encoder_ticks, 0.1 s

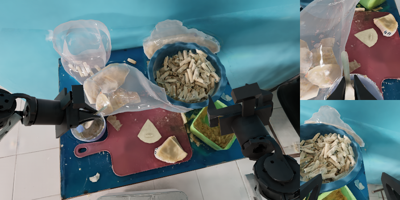R joints 31 -12 2 125 8 -27 0, 445 -246 168, 93 -1 -38, 12 -95 30, 89. L joints 0 42 -27 -108 3 24 54, 432 101 104, 12 -72 -68, -99 -17 0, 13. Camera 271 -24 569, 39 -5 -92, -7 -100 3
2398,1906,2070,3466,2137,1746,2045,89,2048,2529,1736,820,2081,2324,2661,13

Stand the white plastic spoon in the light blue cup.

2398,1906,2070,3466,2137,1746,2045,89,2027,2523,1747,838,2099,2273,2654,7
